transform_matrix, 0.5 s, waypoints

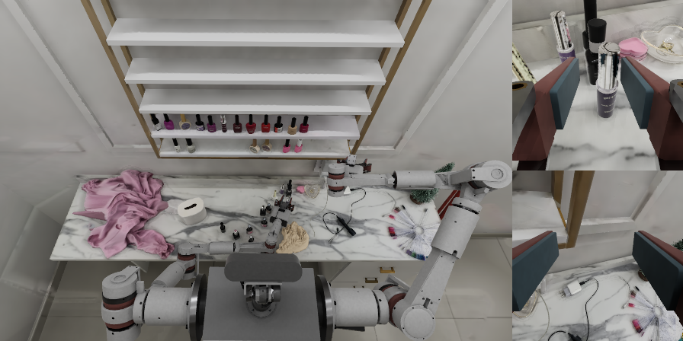R 527 -379 466, 72 -49 -49, -39 -87 30, 59. L 563 -146 71, 85 -30 -44, -33 -94 0, 34. Camera -114 18 1359, 55 0 -83, 0 -100 1
right matrix: 0.575 -0.388 0.720 0.527 0.023 -0.873 -0.488 -0.379 0.818 0.297 -0.493 0.466; gripper: 0.059
left matrix: 0.416 -0.331 0.847 0.563 -0.148 -0.943 -0.297 -0.146 0.897 -0.002 -0.441 0.071; gripper: 0.034

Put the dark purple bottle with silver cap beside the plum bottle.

right gripper: 0.060
left matrix: 0.415 -0.333 0.847 0.566 -0.148 -0.943 -0.299 -0.148 0.898 -0.001 -0.441 0.067; gripper: 0.000
